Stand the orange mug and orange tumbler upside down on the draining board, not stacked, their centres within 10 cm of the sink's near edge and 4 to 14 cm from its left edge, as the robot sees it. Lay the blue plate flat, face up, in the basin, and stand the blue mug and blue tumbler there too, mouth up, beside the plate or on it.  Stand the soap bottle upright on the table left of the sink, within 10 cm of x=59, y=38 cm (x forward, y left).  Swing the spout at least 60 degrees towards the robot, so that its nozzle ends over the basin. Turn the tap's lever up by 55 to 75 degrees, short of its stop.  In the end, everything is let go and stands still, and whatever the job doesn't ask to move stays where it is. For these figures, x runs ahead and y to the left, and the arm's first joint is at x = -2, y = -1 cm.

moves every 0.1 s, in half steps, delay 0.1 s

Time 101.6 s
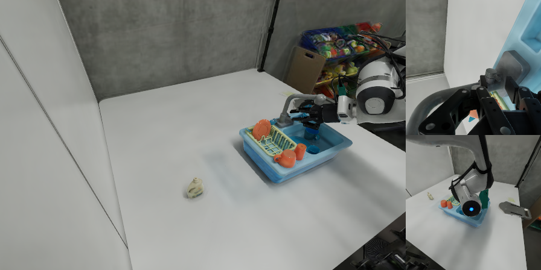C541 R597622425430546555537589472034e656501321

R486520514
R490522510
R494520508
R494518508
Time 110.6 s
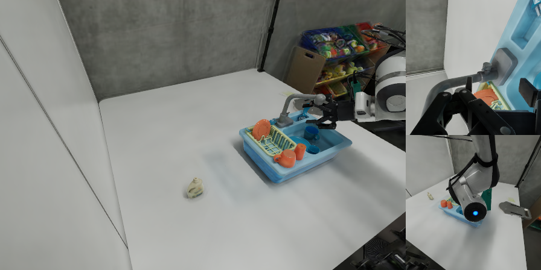C541 R606617419429547553538588471070e659494316

R498504504
R501502504
R501502504
R501502504
R501502504
R501502504
R501502504
R501502504
R501502504
R501502504
R501502504
R500504503
R500504503
hold
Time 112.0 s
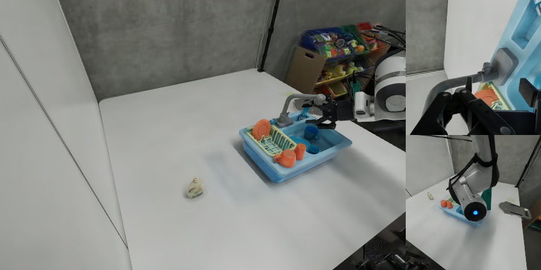C541 R606617419429547553537588471070e659494316

hold
hold
hold
hold
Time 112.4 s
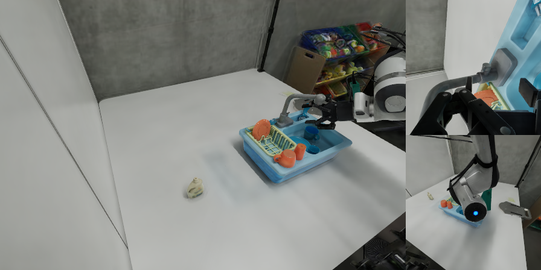C541 R606618420429547553537588471070e659494317

hold
hold
hold
hold
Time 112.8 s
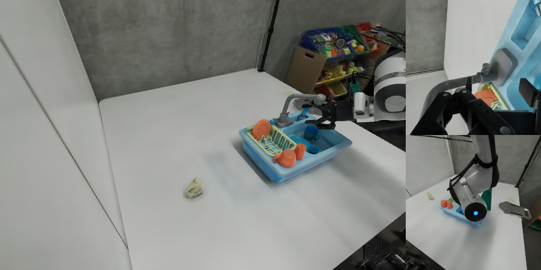C541 R606617420429547553537588471070e659494317

done
